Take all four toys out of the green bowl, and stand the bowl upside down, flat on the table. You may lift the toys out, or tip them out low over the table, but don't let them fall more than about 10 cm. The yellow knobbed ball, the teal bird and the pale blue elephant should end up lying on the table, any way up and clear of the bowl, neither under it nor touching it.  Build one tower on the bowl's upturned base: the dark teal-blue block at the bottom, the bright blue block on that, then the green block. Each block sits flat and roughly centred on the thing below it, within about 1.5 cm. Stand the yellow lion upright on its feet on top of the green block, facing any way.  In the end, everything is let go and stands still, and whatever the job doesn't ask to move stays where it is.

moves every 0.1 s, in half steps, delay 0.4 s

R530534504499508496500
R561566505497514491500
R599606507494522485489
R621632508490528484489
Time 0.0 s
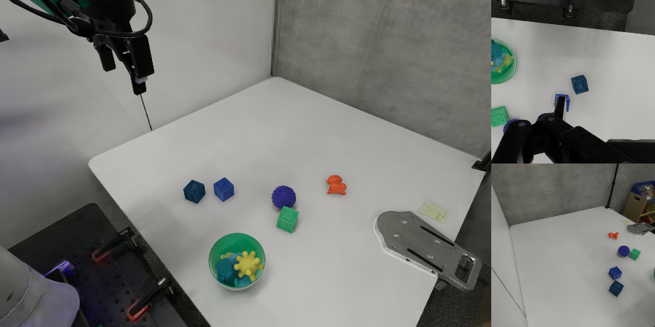C543 R448552359484598510423481562088e381482261

R632644509489534482485
R633648512489536482494
R631650511487544475488
R627650510485552470493
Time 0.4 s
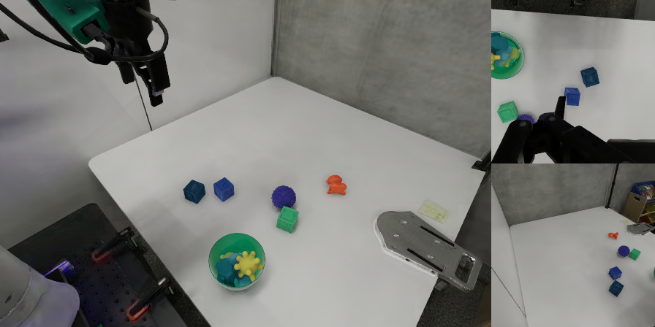C543 R456561360490599511427485566082e383480265

R614642506483562463490
R597632505483566461500
R563592506490550472500
R547574505492548474500
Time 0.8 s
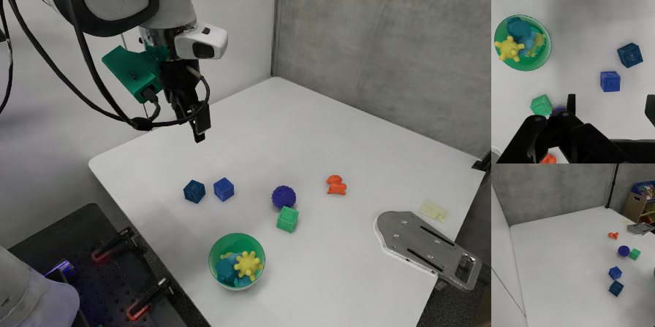C543 R476583361503600507440496580067e393476279

R532542504496536480500
R537540502492544472500
R532530504495536477500
R534542500493548470495
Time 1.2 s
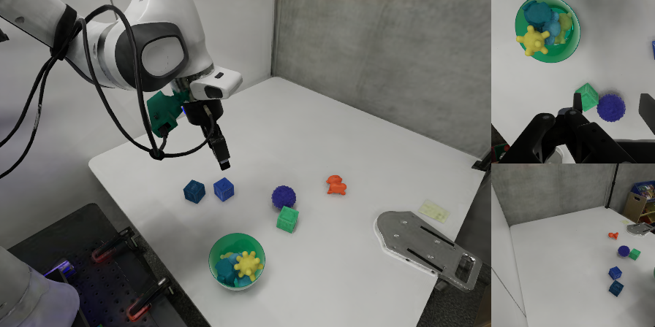C543 R489602361521598495465512593060e406475293

R535552497488558465495
R538560493485570457494
R539566496483576455500
R542570501484578453500
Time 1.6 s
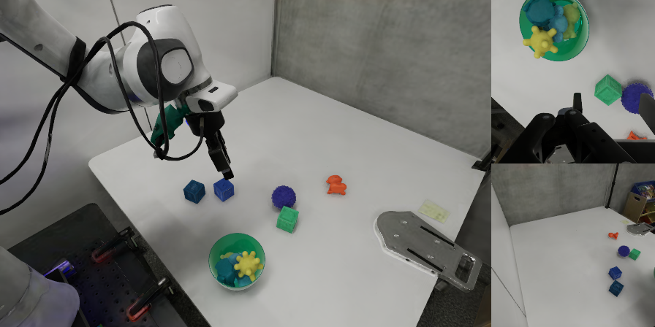C543 R493608360531594487485518597060e412476298

R541572503485576451500
R543572504483576450495
R543574504483576450495
R545584498482570452494
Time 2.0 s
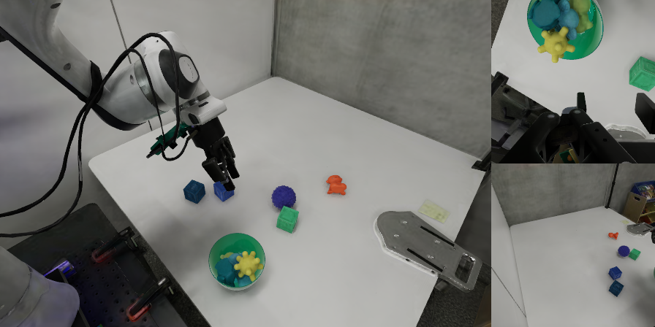C543 R496616356541585468522525594053e421479306

R549594491483566455500
R543592485487546468500
R537586483492528480500
R527554488493514489500
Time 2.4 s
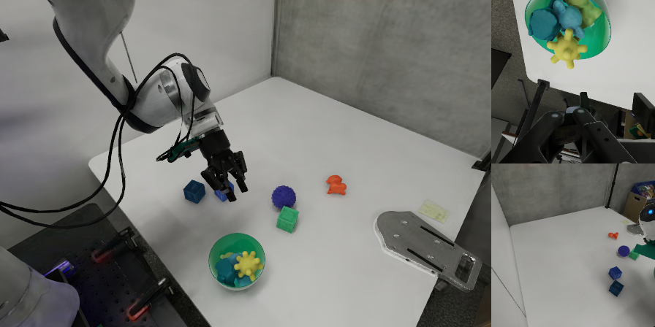C543 R499625355543574448556523579048e433487318

R522522497496506492500
R515498505496502492500
R512488508498502493500
R509486505497500495500
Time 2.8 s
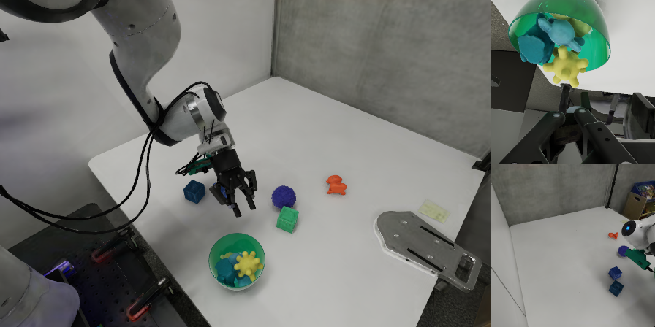C543 R504639352539564433578516561046e444501331

R508488502497500495500
R506490502
R504492501
R502496501
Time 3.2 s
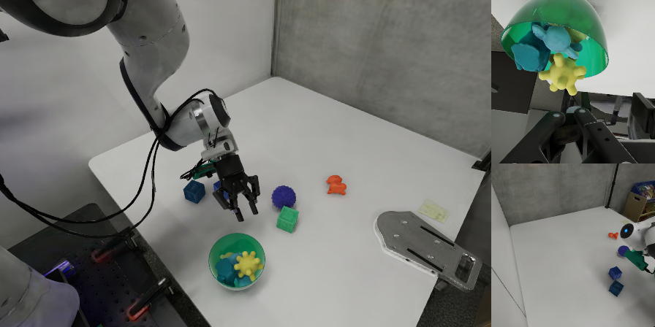C543 R506643351538563432580515558046e446505333

hold
hold
hold
hold
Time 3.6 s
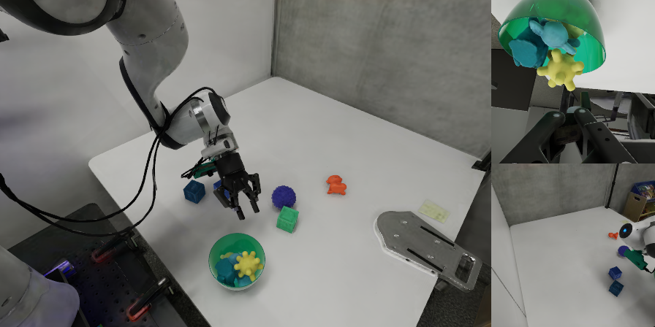C543 R506642352539561431580514558046e445505334

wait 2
R506516489
R513530479
R523550470
R529568463
R530578466
R531578468
R528570478
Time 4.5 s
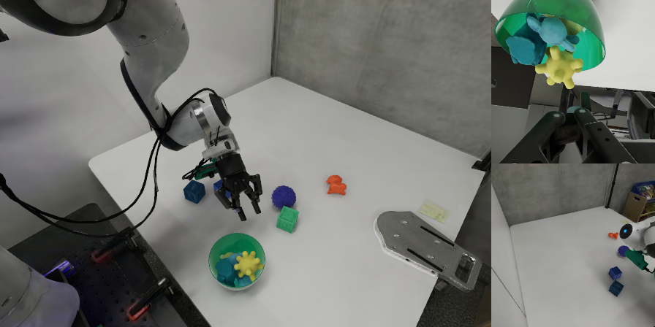C543 R508642350540560431580514558046e446506334

R522562484e520540515
R518554489e516536516
R514550490
R510542495
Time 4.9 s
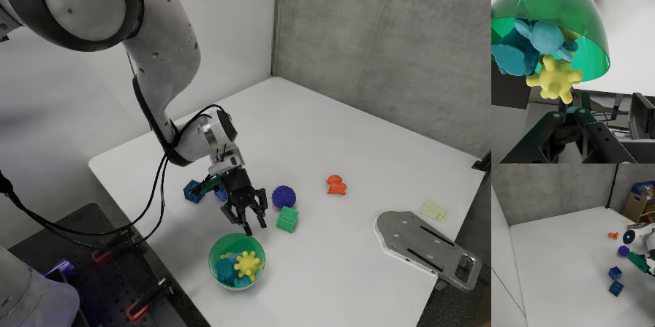C543 R511649344540559430580514558046e449510335

R507536498
R500528500
R494522500
R493516502
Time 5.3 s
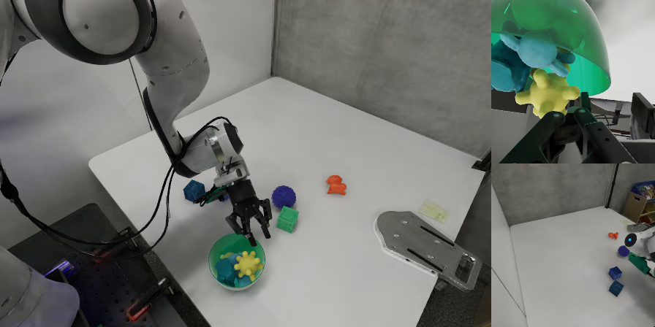C543 R515657340539560430580515557046e452514336

R492514504e492504510
R494512504504500501460e492504510
R493512502504500501460
R491512501503502503460
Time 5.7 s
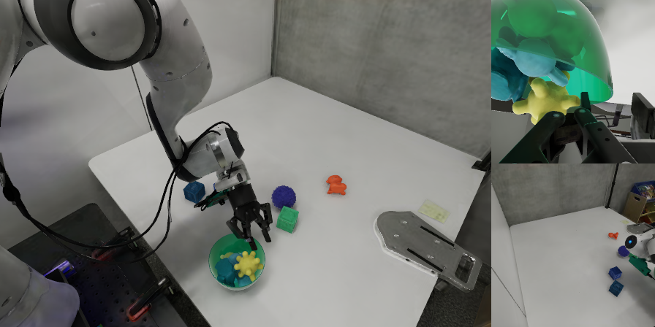C543 R515659339539560430581515557046e452516337

R489514501503502503468
R490512499503502503478
R492508498501502503488
R494504500
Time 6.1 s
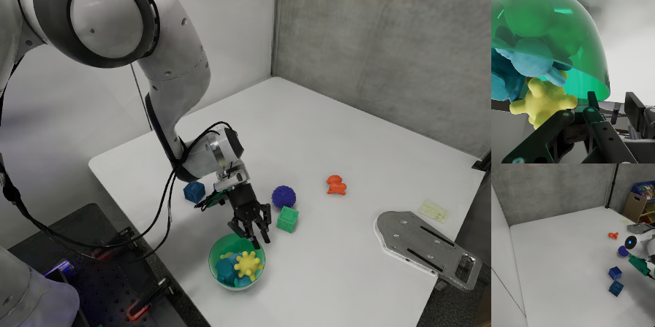C543 R515659340540559430580514558028e452516338

R494504500
R494504500
R496504501
R496504501
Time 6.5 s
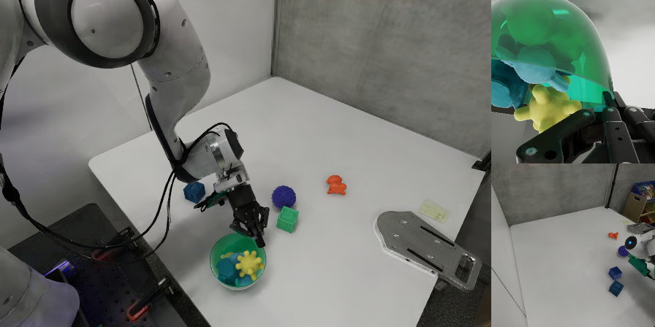C543 R515660340540560431580514558004e452516338

R496504501
R496504501
R496504501
R496504501
R496504501
R496504501
R496504501
R496504501
R496504501
R496504501
R505486504503494503497
R517468506505488504497
R548456516511468510497
R581444522517450514497
R603446521518438516497
R612448511519434519497
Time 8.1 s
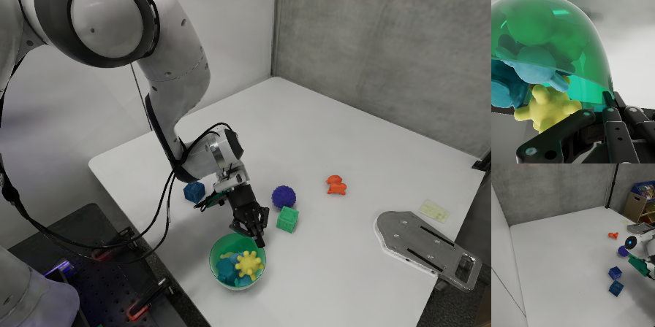C543 R515660340539561431580514558004e451516338

R601460506521436526497
R590472502521440532497
R559480500524456542497
R534484500529472547497
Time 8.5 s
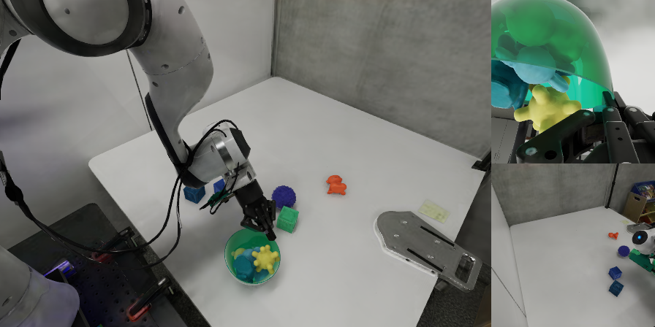C543 R524658345548570447565512575004e452512333

R517484506529484552497
R509484511531488552497
R507484511531488552497
R506488508533488553497
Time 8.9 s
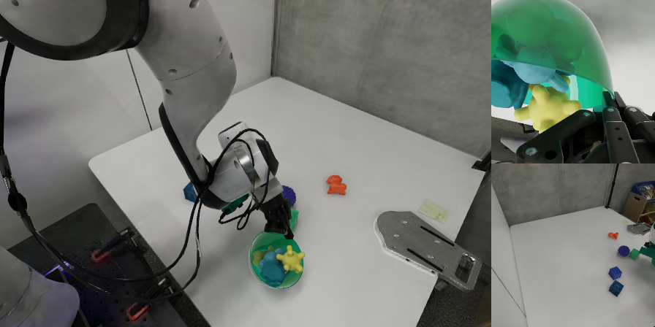C543 R535658346543585471542510590004e458508322

R507494504531488552497
R508502502531486554497e549550390
R506506506531486554497
R507508511533486555497
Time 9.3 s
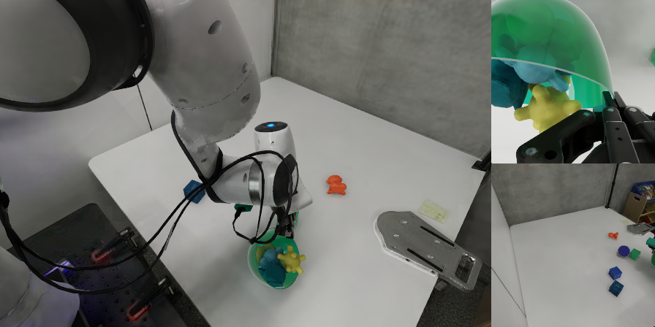C543 R534658347518598489537504593004e465508306

R508504513534484555497
R510502514537486554497
R511494512538486552497
R511488512538486550497
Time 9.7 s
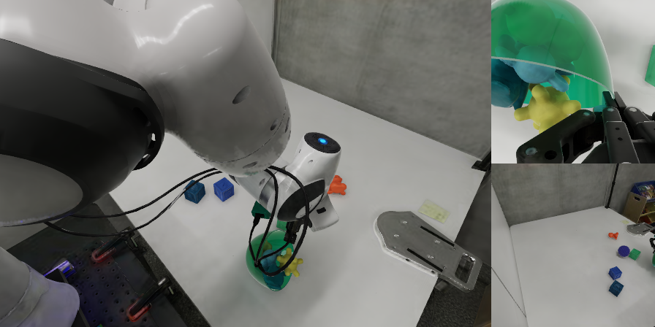C543 R533658346491599505533498594004e471514290

R506484513537488548497
R501480515538488546497
R484478522536488543497
R469478525535490541497
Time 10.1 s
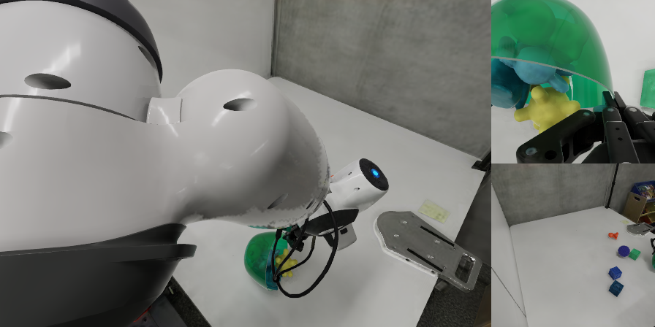C543 R531660347464591520529490595004e477525280

R445478533530492537497
R429478538527492532497e504536493
R416476538526492530497e503522490
R408476537527490528497
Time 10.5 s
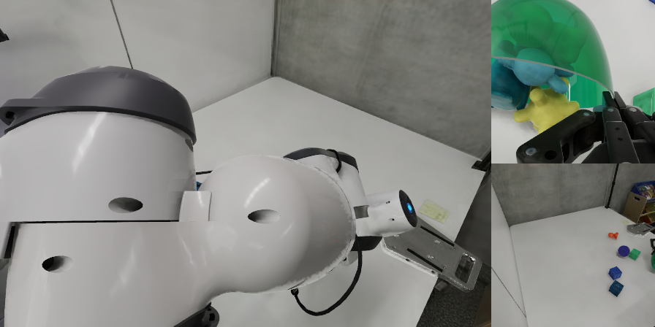C543 R528659350444576533528480594004e481538277

R400478535527488528497
R396478535529490528497
R395478533530492529497
R393476532530492531497
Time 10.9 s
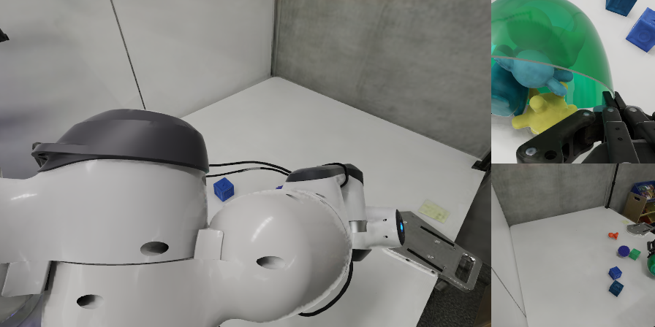C543 R517658357433561541530472591004e482545276

R396466529534492532497e499534479
R400454530536492533497
R412430526536494531497
R424412521535494528497
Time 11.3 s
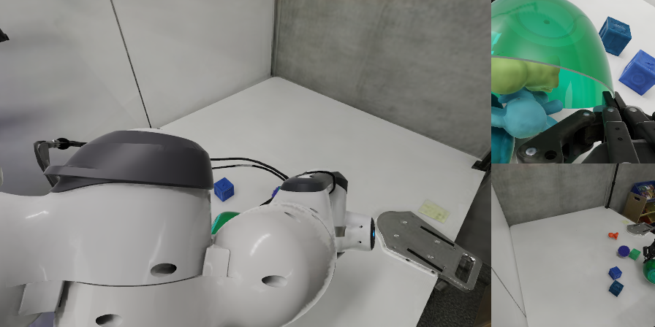C543 R501658365424546546531464588004e482549275

R446408510529496522497
R466414500520496517497
R484434491513496511497e495480482
R496452486509496505497
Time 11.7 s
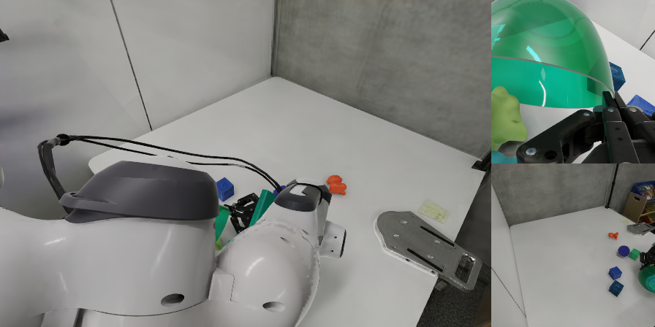C543 R485655371417525550536456582004e482555273

R502466482506494502497
R502470480502494501497
R503472478502494501497
R503474478502494501497
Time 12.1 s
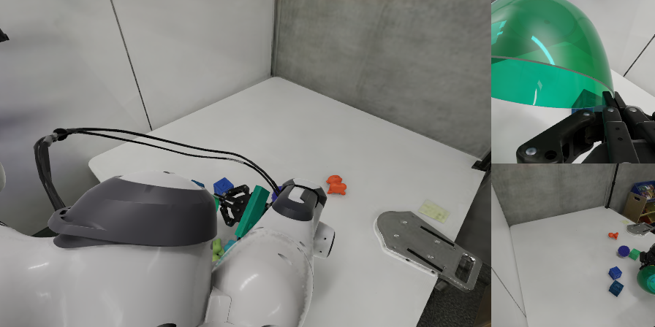C543 R479647375416513552540452578004e482556270

R506476481
R507482485
R504490493
R501496498
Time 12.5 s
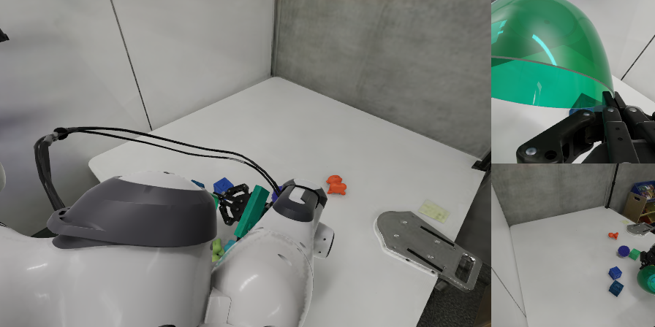C543 R479645374415511552541451577004e482556270

hold
R495504503
R495504503
R497506503
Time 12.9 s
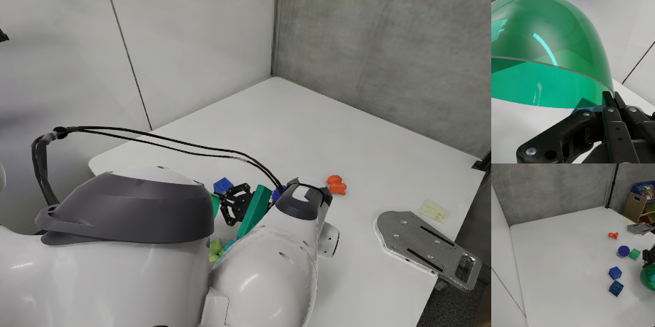C543 R480643372414511550539450578004e482554269

R499506502
R501506503
R501506503
R498474508
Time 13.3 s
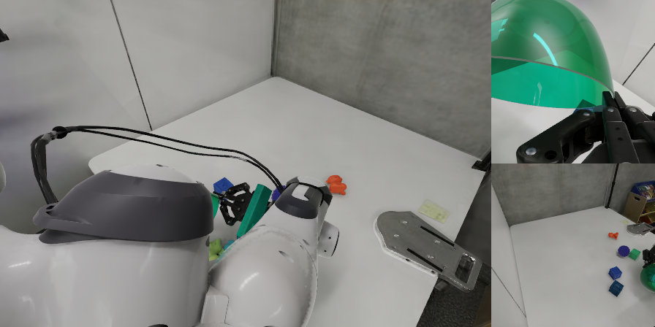C543 R479642372414511550539450578004e482553269

R494442513
R469414536499496497497
R447398554497492497497
R415418579493488496497
R392446597492486498497e503438562
R377474611490484497497e506456584
R373490618490482497497
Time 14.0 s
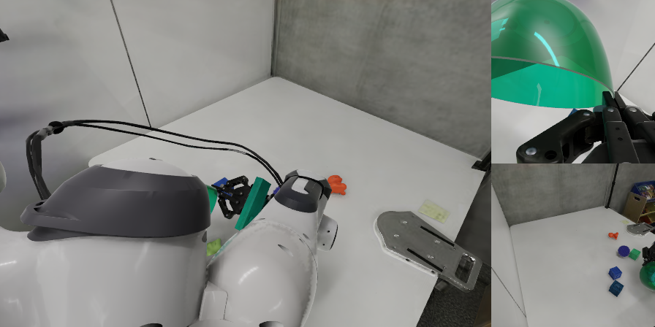C543 R477635375414509550539449577004e482551270

R376500621493482496497
R382502621495484496497
R389510621494486498497e499514613
R392516623496488501497e493528618
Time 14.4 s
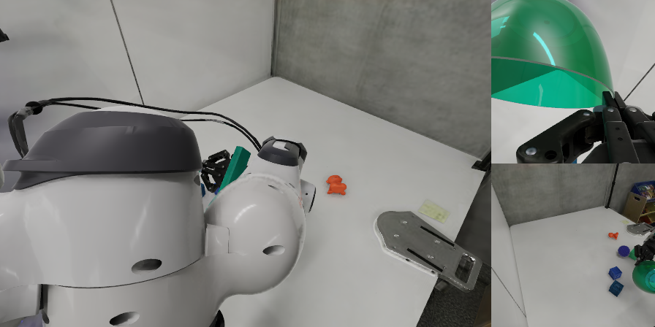C543 R462626390410509543533449579004e482544277

R396526624496488501497
R402536626497488501497
R408544626497488503497
R412550627497490503497
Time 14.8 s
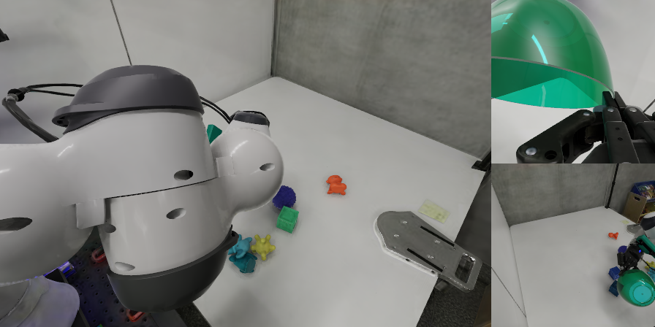C543 R444627406407512535524449583004e483544291

R420560623496492505497e451582629
R423570618497492503497e439584629
R439584602497494503497
R453594586497494503497
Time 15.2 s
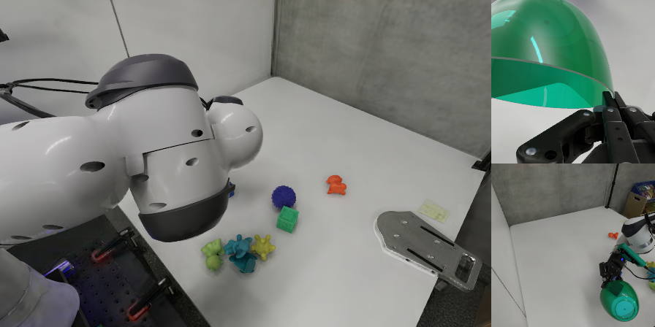C543 R423632424404513525515449585004e479549312

R472592567496496505497
R486590550498498506497e434584573
R502582532498500506497e441568557
R510572520
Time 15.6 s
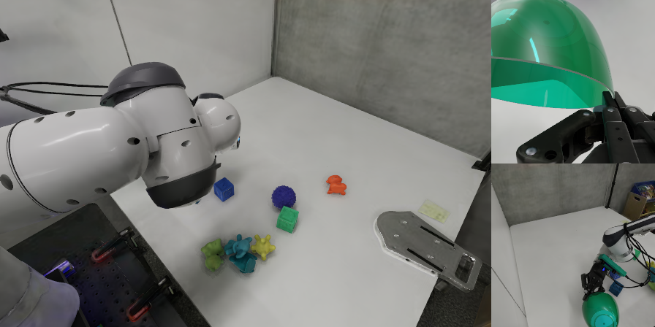C543 R409641438403514519510449586004e472558329

R512552514
R513538511
R513524506e477522518
R511516504e482516515
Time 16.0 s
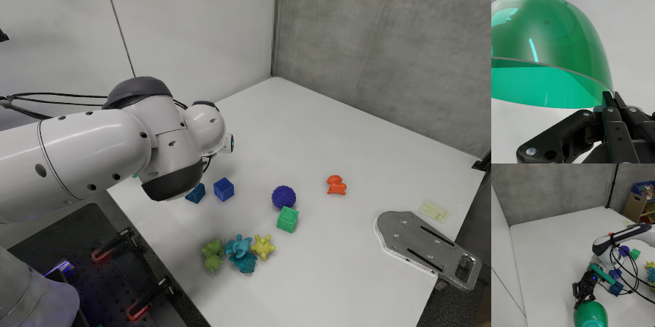C543 R404653445402514517509450586004e464568340

R508512502499500504514
R506510500497500501509
R506512500498498499508
R507512498e484496516
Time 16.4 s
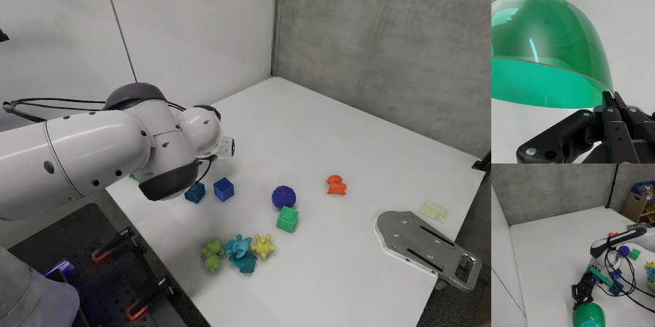C543 R405658446402513518509450586004e460571342

R511520497496500492500e483486520
R514528496494500485500
R516534495491500476500
R520538496488500471500
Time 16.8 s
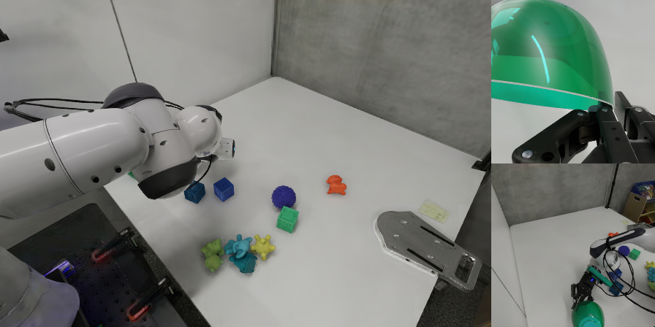C543 R405658446402512518510450586013e459571344

R521542494487502468500
R516542489483502469500e490446518
R511542485480502470500e488444517
R510540482480502470500
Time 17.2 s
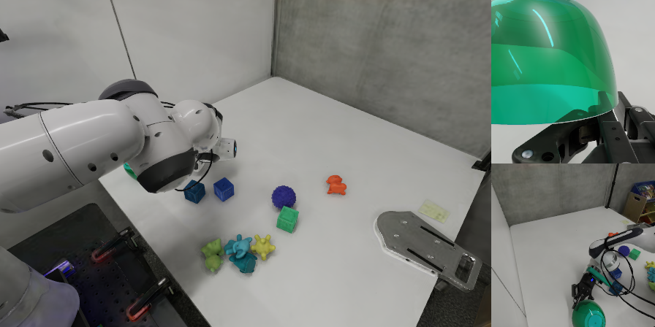C543 R407662446403518518507451587013e457570346

R510538482480504472500
R511536480481506475500
R516532478480506477500
R518528477480508479500
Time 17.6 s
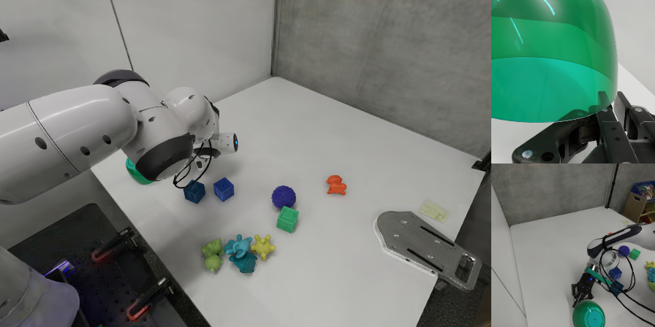C543 R411668447407532517501454589013e455565349

R523522474480508479500
R526518473479508480500
R533512471482506484500
R538508468483504486500
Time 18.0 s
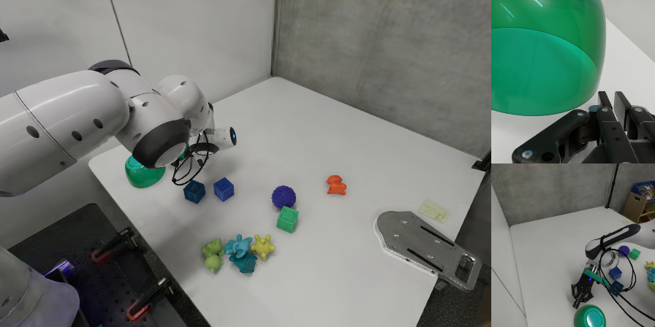C543 R413673447412544517497459591013e453561351

R536506468487504489500
R530506468488502492500
R514506469489502494500
R502508469490500497500
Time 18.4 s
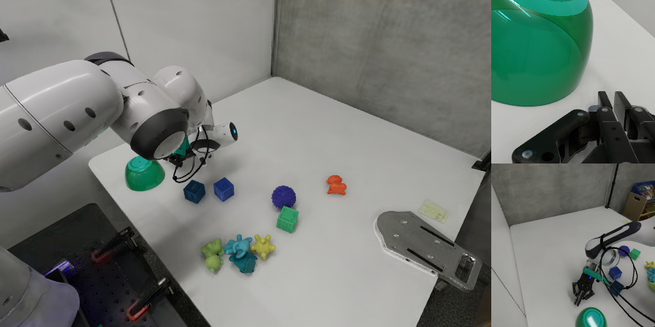C543 R417674447415551517496464593013e452558352

R495508471490500497500
R493510470492500499500
R495510471492500499500
R495510471492500498500
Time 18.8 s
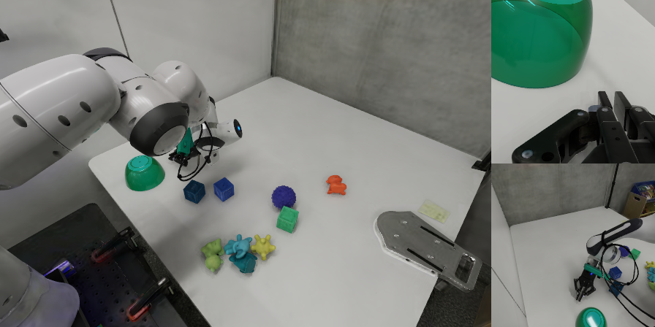C543 R423674447418554517496465594013e453556351

R495508475492500498500
R497502484
R497498495
R497496501
R499496504
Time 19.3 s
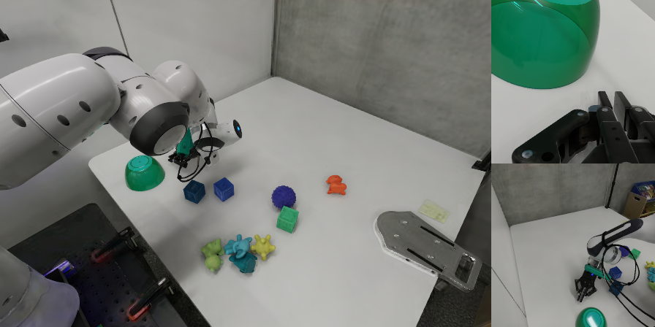C543 R423675444418555515495468595013e453555351

R499500504
hold
hold
hold
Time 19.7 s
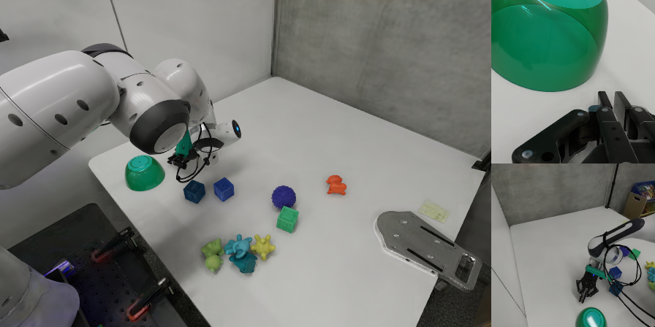C543 R423675443419556514495470595013e454554350

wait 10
R512474502
R523444499
R544412481496506492507
R562386459490512484507
R568396421477522467520
R565416391469532452514
R559442366462538441526
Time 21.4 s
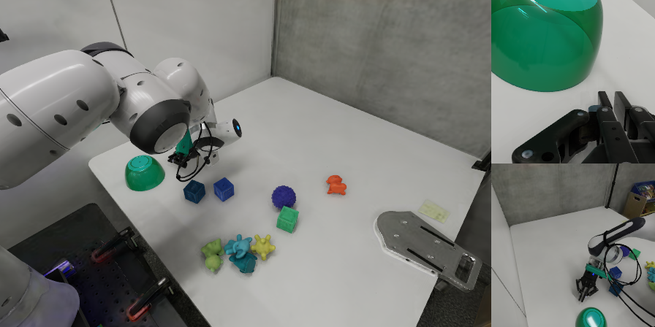C543 R424672444419556515496469595013e454551350

R554456349459542438516
R554462343458544436528
R557460344459544434520
R558456349460544434525
